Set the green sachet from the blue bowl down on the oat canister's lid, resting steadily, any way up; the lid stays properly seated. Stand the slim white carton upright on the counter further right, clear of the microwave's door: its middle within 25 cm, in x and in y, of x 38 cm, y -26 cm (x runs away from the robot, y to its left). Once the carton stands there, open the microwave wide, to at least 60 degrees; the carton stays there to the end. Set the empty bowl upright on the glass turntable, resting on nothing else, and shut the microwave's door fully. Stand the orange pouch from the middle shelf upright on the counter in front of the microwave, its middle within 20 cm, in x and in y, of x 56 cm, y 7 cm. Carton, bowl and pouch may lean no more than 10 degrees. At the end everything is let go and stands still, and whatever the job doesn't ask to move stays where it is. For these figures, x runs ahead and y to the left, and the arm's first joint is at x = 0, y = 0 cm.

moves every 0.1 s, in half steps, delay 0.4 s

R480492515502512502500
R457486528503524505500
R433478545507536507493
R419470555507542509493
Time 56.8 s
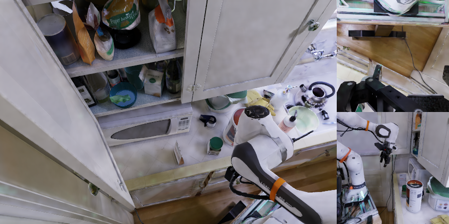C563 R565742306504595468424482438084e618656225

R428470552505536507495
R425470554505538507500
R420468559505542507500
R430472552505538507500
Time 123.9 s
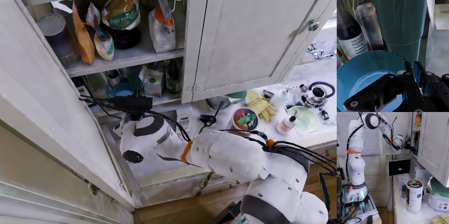C563 R464725392494537593599513501006e562653280

R501502496
R501502496
R501502496
R501502496
R501492494
R503482492
R503472490
R504462488
R504462488
R505468491
R507476491
R507482491
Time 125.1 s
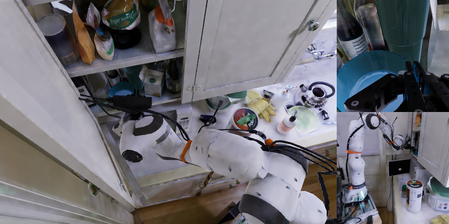C563 R463725393494537593599514501004e562653281

R507486491
R507486491
R507486493
R507488495
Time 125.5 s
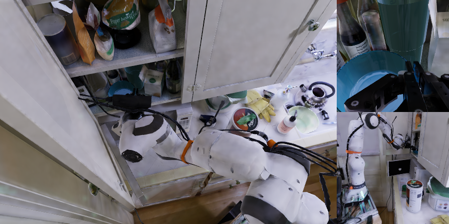C563 R463722392493536593599514502004e562653280

R507494497
R507502497
R504506499
R504508499
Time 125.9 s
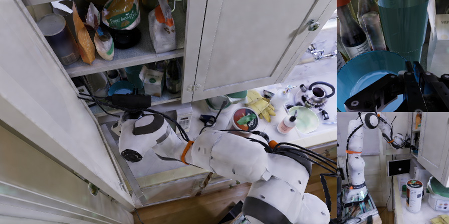C563 R463720392494537593599513501004e563652279

R504504499
hold
hold
hold
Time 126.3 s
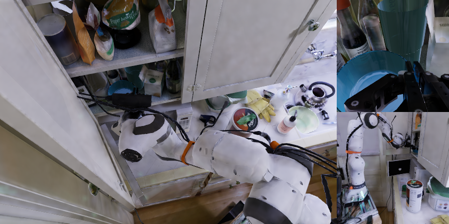C563 R463720392494538592599513501004e563652279

hold
R510496473
R518494444
R522492435
R534492422500494502496
R545494418499488504496
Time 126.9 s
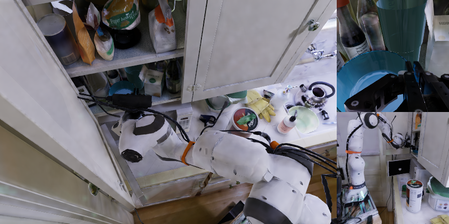C563 R464720391494538592599513501004e564652278

R554496411499484504496
R545498428499484504496
R545502428501480504496
R545508426501474504496
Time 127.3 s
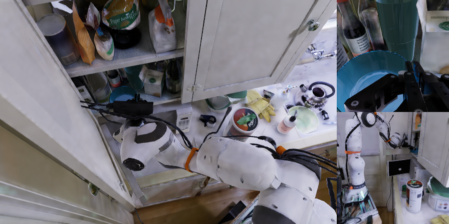C563 R466720383493538592599512502004e568649274

R548516420501470504496
R542514437501476506496
R537534453499480506496
R527556466499482506496
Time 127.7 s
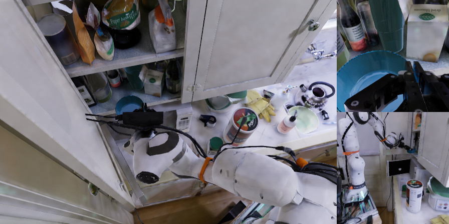C563 R473720372488538592599511508004e577646266

R520580473497484504496
R511570481497486504496
R501574490495490503496
R492580499495492505496
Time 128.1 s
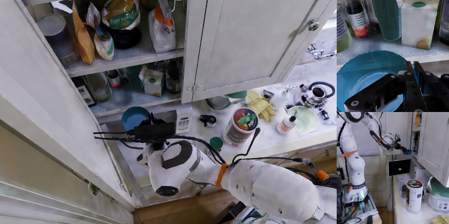C563 R479723363479537590598512518004e584644259

R485594504495492505496
R483584508497494504496
R484588512497494504496
R482590513
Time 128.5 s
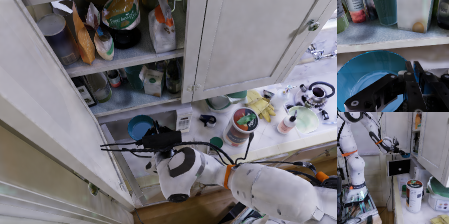C563 R483733359475537590597511523004e585644259

R482598511499496504496
R482584510
R481588507
R477590505501494504496
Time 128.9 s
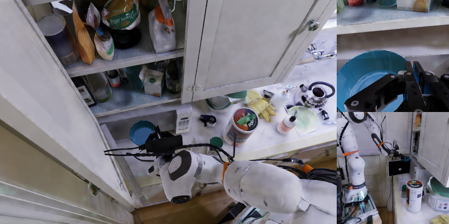C563 R484745359473538588596512524004e580645263

R475598504501492504496
R475584504499494504496
R475590504499494504496
R473592506499494504496
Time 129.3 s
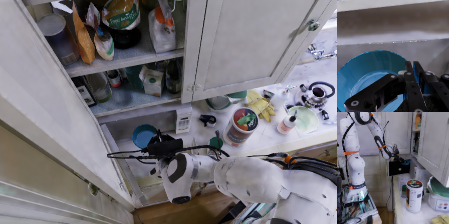C563 R485757360473538588596512524004e573647269

R471600506501494504496
R469588507499494504496
R463590521499496504496
R457592534
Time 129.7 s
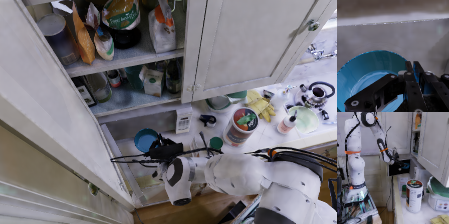C563 R486769360472538588596512525004e567650275

R455598546499498504496
R460584540
R457570560499502504496
R452552580499506504496
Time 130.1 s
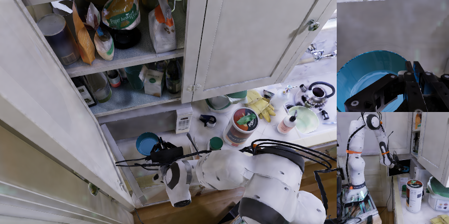C563 R486780360472538588596512525004e559654281

R447542599499510504496
R455536586499508504496
R456536589498508500496
R456538589496510499496
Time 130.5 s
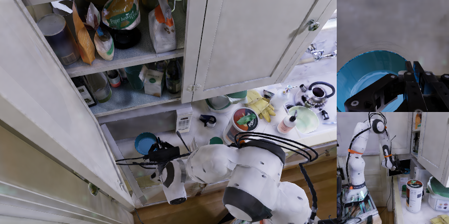C563 R483789365473538589596512524004e552661288

R453534598494512497496
R460534579494508497496
R461536585494504497496
R463538587494502497496
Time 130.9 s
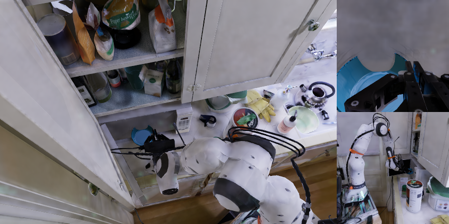C563 R478791376477535591597514519004e548666293

R468538578494502497496
R470538578494500497496
R471538571494498497496
R472538565494498497496
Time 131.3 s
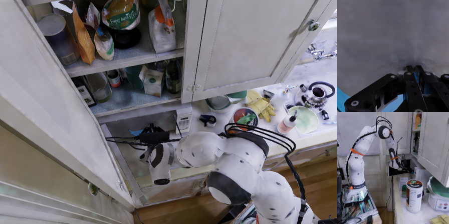C563 R474791387482535592598514514004e546671298

R473534557494496497496
R475538547494496497496
R478540539494496497496
R479540533496496497496
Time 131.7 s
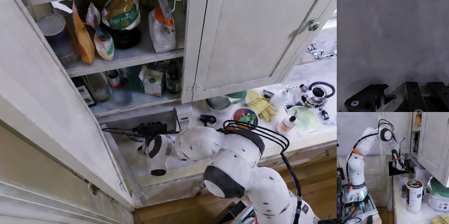C563 R472792397483535592598514512004e545676302

R481540530496496497496
R482536524496494497496
R483538520496494497496
R483540518496494497496
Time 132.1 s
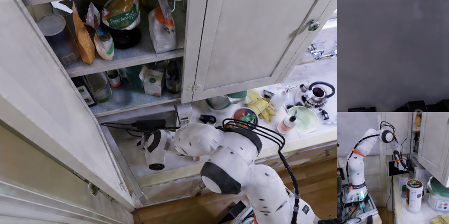C563 R471794402484536592598514512004e544679305

R483540516496494497496
R484536514496494497496
R486532512496494497496
R486526512496494497496
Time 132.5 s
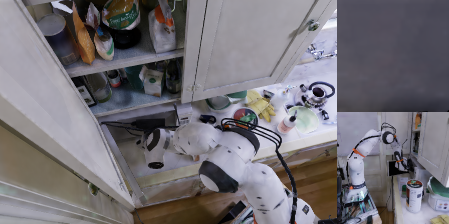C563 R470796404484536592598515511004e543681306

R486524512496494497496
R486524512496494497531
R488524510496494497531
R488522510498494498529
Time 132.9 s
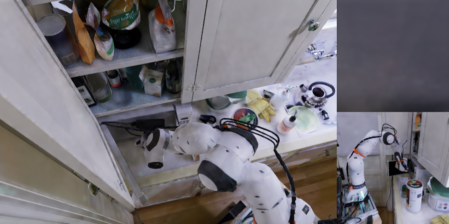C563 R470798405485536592598514511004e543683307

R491516507500494498520
R491510503500496498511
R494504499
R494498497
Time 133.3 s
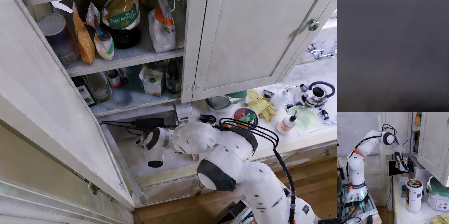C563 R470799405484538591598514511020e542684307

R497494495
R501494496
R504494499
R506496499
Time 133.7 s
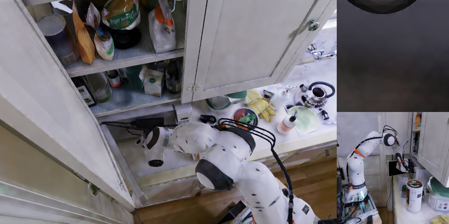C563 R469801406483538591598513513036e541686308

R506496499
R504496499
R503496496
R503496496
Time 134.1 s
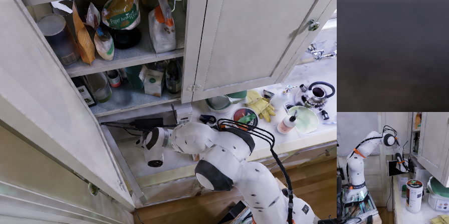C563 R468801406482538591598513514036e541686308

R503496496
R503496496
R503496496
R503496496
R503498496
R505500497
R505500497
hold
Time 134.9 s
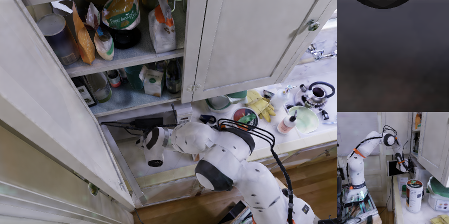C563 R468801407482538591598513514036e541686308

hold
hold
hold
hold
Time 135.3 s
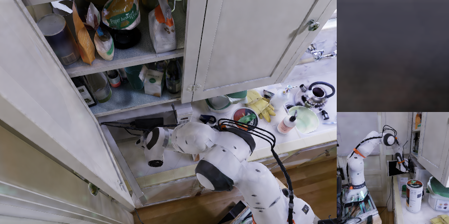C563 R468801406482538591598513514036e541685308

R503490478
R508480457
R511470437
R515460425
R523456414506500501500
R532456410509500497500
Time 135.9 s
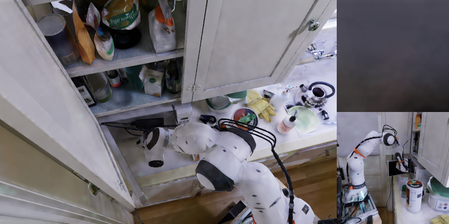C563 R469800405482538591598513514036e542684307

R535462416509500497500
R539466415511498494500
R541468413511496492500
R542470409513492492500
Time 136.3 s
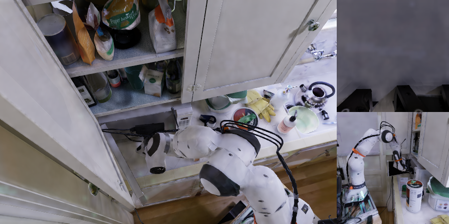C563 R469797395480539590598512516036e543678303

R533472430513494494500
R529472429513492496495
R527472427513492496495
R529472417513490496500
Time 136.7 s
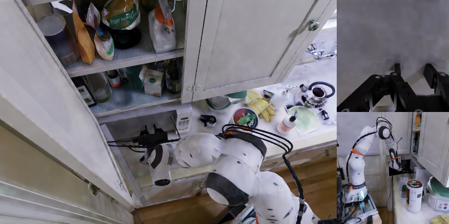C563 R474794382479537590598508520036e545671296

R520474432510492498500
R519476428510490500488
R519476426508490501488
R523478416508490503490
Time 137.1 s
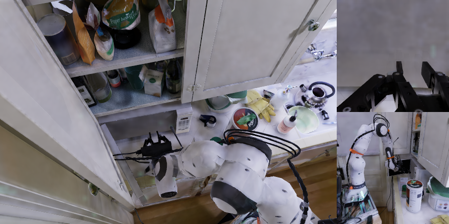C563 R479792371477535591597502524030e547666291

R516480434508492503500
R512478431507492505489
R513480427505492505489
R514482417505492505491
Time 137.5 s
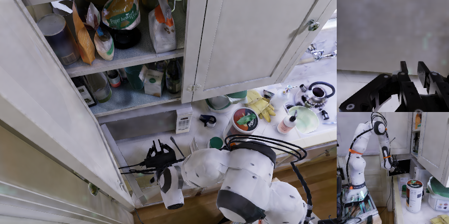C563 R482791359474534590596499528018e549662286

R510482433505494505500
R509480428505496505494
R507480424505496505494
R505480414505496505500
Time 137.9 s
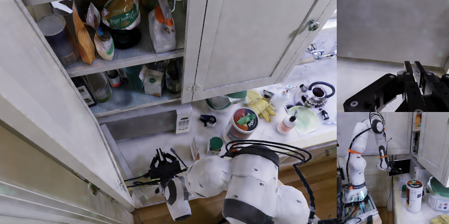C563 R485791348469534589594499533007e550659282

R502482432505496505500
R500482429505496505500
R497482427505496505500
R497482415505496505499
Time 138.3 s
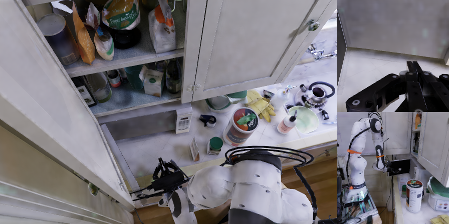C563 R487791336465534587593499538001e551657277

R494482430503498507499
R493484426503496507499
R491484426503496507499
R490484416505496505499
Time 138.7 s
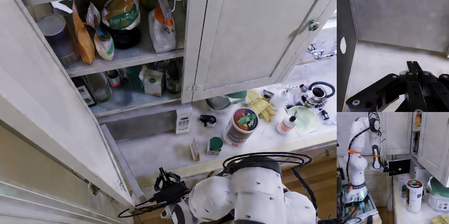C563 R488791325461533586591499541001e552656273

R490484430505498505499
R489484426505496505499
R489486422503496505499
R489488411503496505499
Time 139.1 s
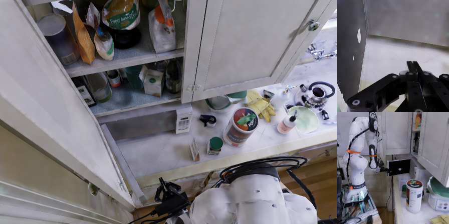C563 R488791313458533584589499545001e552655269

R490488430503496505499
R474490429503496505499
R462492430503496505499
R449494422
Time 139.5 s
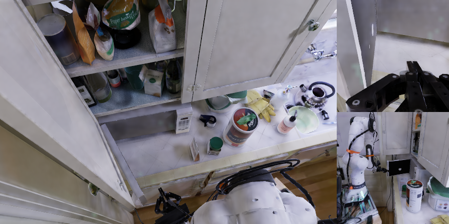C563 R487790301455533583588499548001e551655264

R451496436
R433502446502500500499
R417506457
R403508461
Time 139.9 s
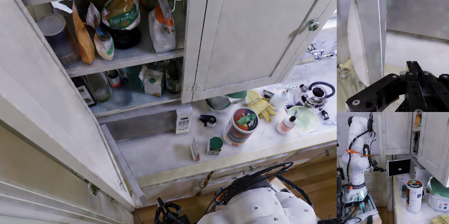C563 R486789291451532581585500552001e551655261

R416510469
R411514471502504498499
R407516470
R398514468502502498499
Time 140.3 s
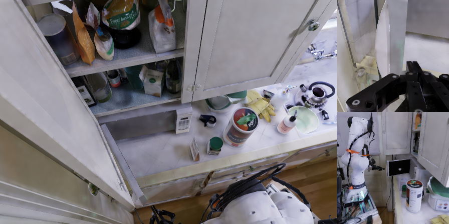C563 R478787283448531580584501554001e549656259

R413514475
R415514503
R416514532
R427514540
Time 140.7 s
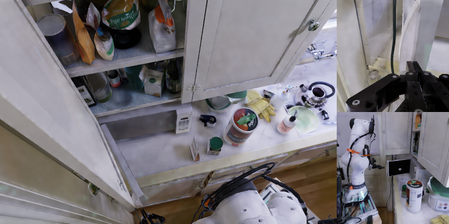C563 R467787279448531579584501555001e544659260

R450516561
R475520573e489512523
R509520572e506498517
R539516564
